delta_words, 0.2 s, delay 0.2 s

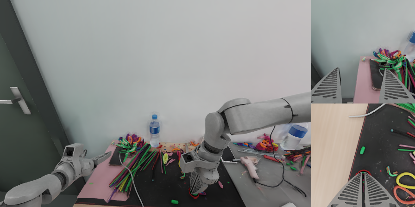R 160 557 298, -12 99 -3, -20 0 98, 3. L -293 519 457, 8 47 88, 100 0 -9, 119. Base. Camera 615, 0 46 89, 100 0 0

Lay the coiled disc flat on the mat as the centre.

R left 66 down 4 away 30 ccw 20 close 2 L close 1 B500500500
